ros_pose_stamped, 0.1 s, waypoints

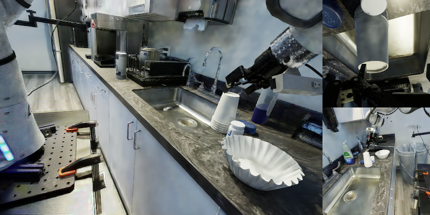R 638 -144 171, 7 64 -77, -99 16 5, 87. Camera 194 -481 300, 43 81 -40, 90 -42 11
pose: {position: {x: 0.6381, y: -0.1439, z: 0.1706}, orientation: {x: -0.602, y: 0.721, z: 0.239, w: 0.246}}
gripper: {position: 0.0873}

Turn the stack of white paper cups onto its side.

pose: {position: {x: 0.6671, y: -0.1531, z: 0.1659}, orientation: {x: -0.639, y: 0.683, z: 0.247, w: 0.255}}
